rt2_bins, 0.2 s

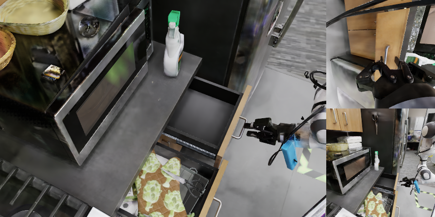R 422 -178 -79, 78 45 -43, 36 23 90, 48. Camera 144 437 964, 44 -34 -83, -61 -79 0

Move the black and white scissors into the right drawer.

0 124 140 156 111 137 148 119
